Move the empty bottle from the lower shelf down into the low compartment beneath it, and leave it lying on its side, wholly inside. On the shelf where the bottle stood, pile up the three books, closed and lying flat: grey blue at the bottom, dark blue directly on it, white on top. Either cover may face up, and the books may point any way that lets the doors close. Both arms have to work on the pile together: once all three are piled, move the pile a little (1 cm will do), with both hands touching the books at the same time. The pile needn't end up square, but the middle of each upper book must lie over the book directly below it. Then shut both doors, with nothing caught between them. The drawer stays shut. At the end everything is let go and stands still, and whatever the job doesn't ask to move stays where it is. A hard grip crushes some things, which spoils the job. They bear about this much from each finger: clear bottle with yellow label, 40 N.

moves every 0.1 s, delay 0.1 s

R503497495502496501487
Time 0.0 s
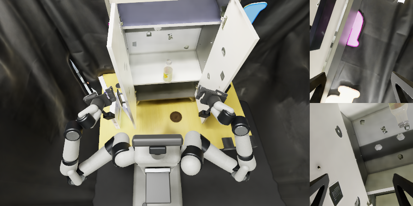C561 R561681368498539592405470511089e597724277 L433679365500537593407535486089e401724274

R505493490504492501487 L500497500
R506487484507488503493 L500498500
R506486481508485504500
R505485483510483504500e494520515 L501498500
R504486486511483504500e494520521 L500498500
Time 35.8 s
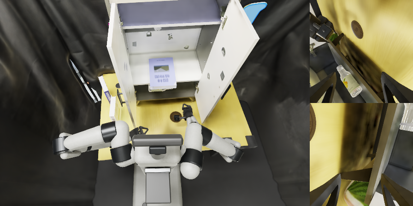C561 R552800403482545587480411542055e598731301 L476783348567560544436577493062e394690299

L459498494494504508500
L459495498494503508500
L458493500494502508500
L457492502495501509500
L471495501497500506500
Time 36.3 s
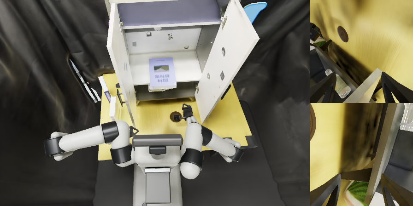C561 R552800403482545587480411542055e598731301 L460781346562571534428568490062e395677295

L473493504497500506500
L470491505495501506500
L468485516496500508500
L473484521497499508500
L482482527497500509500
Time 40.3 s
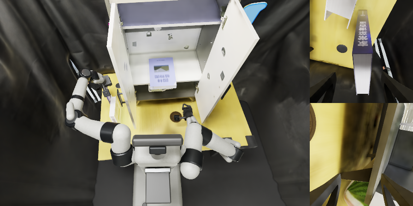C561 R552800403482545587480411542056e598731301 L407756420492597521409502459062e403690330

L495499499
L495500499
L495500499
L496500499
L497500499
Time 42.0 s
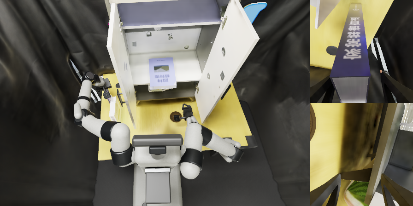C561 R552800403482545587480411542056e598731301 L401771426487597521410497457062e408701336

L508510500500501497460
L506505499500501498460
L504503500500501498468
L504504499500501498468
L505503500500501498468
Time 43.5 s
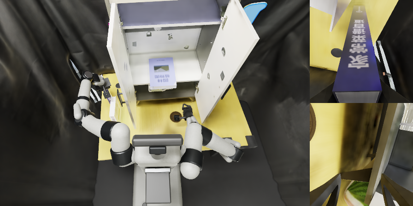C561 R552800403482545587480411542056e598731301 L404768424492598519409501458034e408701336

L497489505
L498491505
L499494503
L500498501
hold
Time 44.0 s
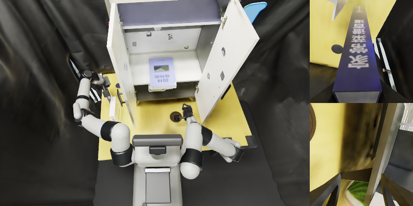C561 R552800403482545587480411542056e598731301 L403765426491597521409501458034e407699336

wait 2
L499498488498501500490
L496495477496502499490
L492494467495502499490
L488495461494501500490
L489495460494501500490
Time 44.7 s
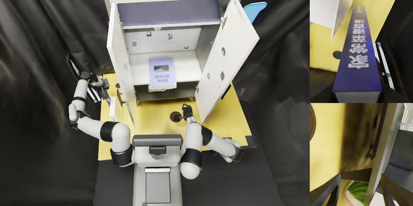C561 R552800403482545587480411542056e598731301 L403763417493598517408500462034e403696330

L491495460495500500490
L492495461495499500490
L493494460495499499490e487484471
L493496474497499500490e491491481
L493498473497499500490
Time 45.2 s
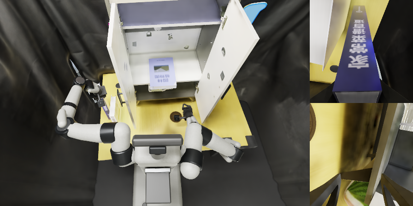C561 R552800403482545587480411542056e598731301 L402759399495599509407499464034e397686317

L494499467497498499490
L497499466496499498490
L498500467498499497490
L501500465499499496490
L503500460498500496490
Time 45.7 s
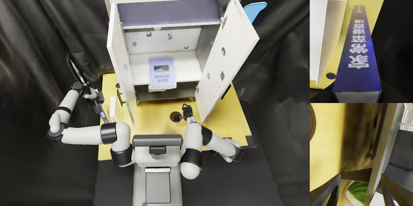C561 R552800403482545587480411542056e598731301 L402757385495600505407498464034e395678307

L498501473498498498490
L498501474499499497490
L502501470501499496490
L504501460500500495490
L499500472500499497490
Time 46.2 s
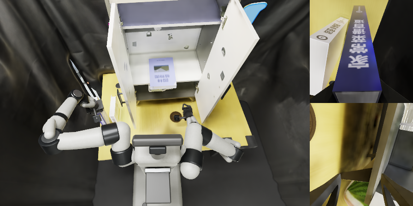C561 R552800403482545587480411542056e598731301 L404757369500600504406502465034e396667297

L498499476501499497490
L502501472502500496490
L507504461501500494490
L504504472500500495490e510482488
L503504476502500495490e511483490
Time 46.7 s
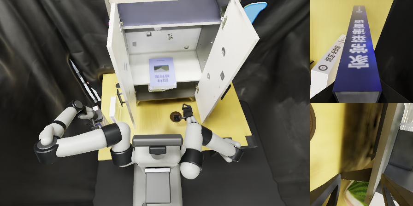C561 R552800403482545587480411542056e598731301 L406759353505600504406506466034e401659287

L505508473503500494490
L510513461500501492490
L516514467503502490490
L519513478508503489490
L521513477506504489490
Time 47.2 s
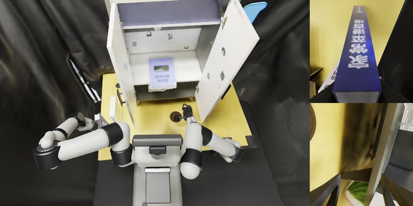C561 R552800403482545587480411542056e598731301 L410763341515598510406518471034e405653282

L525515476506505488490
L528516479507505488490
L528515480506505488490
L531513478505505489490e498508494
L534512477505506489490e498509493
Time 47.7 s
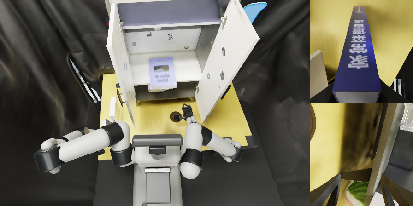C561 R552800403482545587480411542056e598731301 L421770332531593520408534483034e407653279

L535510481506507489490
L522504492505504493490
L525504488504504493490
L534505482504505492490
L543505477503506490490
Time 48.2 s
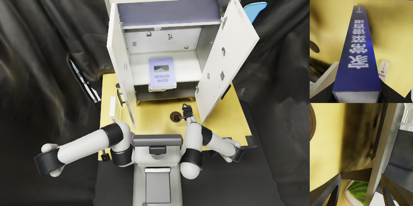C561 R552800403482545587480411542056e598731301 L432774326540588526409542495034e406656278

L533502483502504492490e498507496
L532499489504504492490e498508496
L534497495508506492490
L536497495508507492490
L541494495507507490490
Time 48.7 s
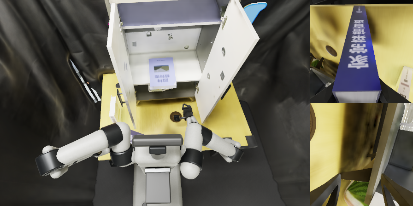C561 R552800403482545587480411542056e598731301 L447776321549582530413549507034e405659277

L544490498508507489490
L542489499508507489490
L541488501508506489490
L540487503510506488490
L532489502507504490490
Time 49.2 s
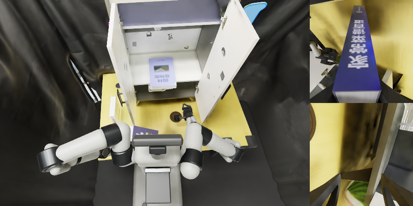C561 R552800403482545587480411542056e598731301 L463772324562570537421556526034e402664281

L530488506507503489490
L530486512509503488490
L525488508507503490490
L520489511507501490490
L518486519509499488490
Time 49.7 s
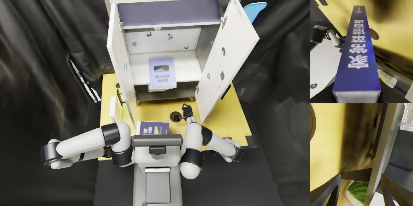C561 R552800403482545587480411542056e598731301 L475766330572555543431562538034e399671287

L517487516508499489490
L520487510506498486490
L521487509506496484490
L527483512507495480490
L531481512506495479490
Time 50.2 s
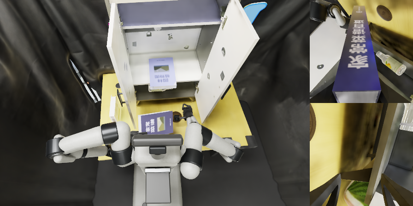C561 R552800403482545587480411542056e598731301 L482761340576534556439568542034e396681295

L531482513506495478490
L531482512506495479490e505545529
L531480513506495479490e508546528
L533477515507496479490
L522482509505497486490
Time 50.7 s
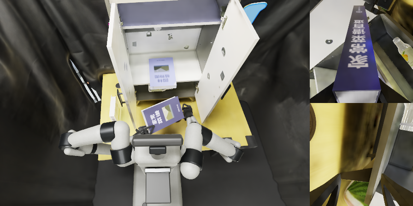C561 R552800403482545587480411542056e598731301 L494753350574504567457579543034e397700307

L520485508503496487490
L521484513503493485490
L520483512504495486490
L520482511503495486490
L519484517502492486490
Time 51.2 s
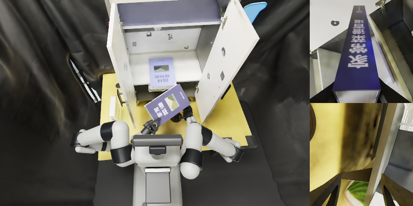C561 R552800403482545587480411542056e598731301 L503747358566486574468584544034e403717313

L516484516502493488490
L517483515501493487490
L517484520500490486490
L514485517500492489490
L515482515501492489490
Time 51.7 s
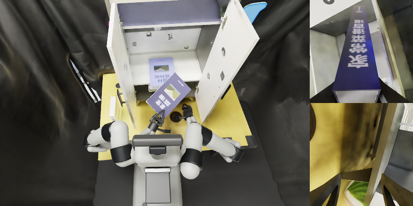C561 R552800403482545587480411542056e598731301 L509742370549477584476589538034e412731317

L514481521500489488490e530532503
L512482518500491489490
L512479515501492490490
L510481520499490490490
L507482521498490491490
